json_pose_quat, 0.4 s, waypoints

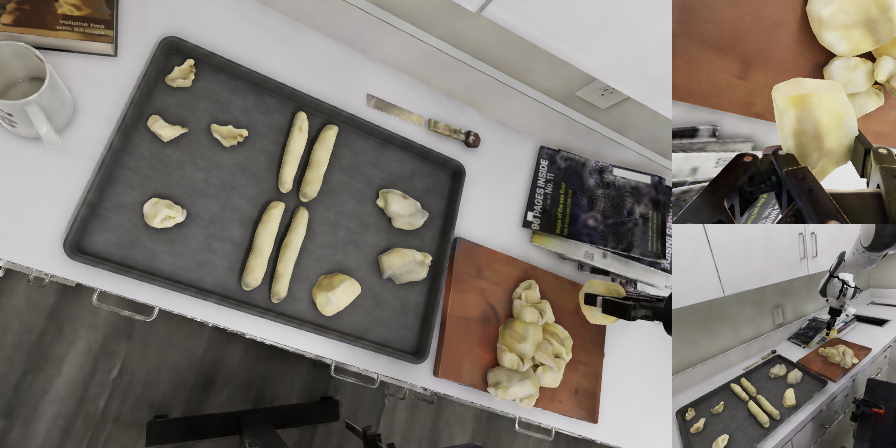R 431 -500 119, 24 16 -96, -2 99 16, 45. Camera 449 200 724, 19 -32 -93, -7 -95 32
{"arm": {"position": [0.431, -0.500, 0.119], "rotation": [0.122, 0.000, 0.989, 0.083], "gripper": 0.045}}

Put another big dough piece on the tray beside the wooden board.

{"arm": {"position": [0.483, -0.362, 0.110], "rotation": [0.105, 0.017, 0.992, 0.066], "gripper": 0.004}}
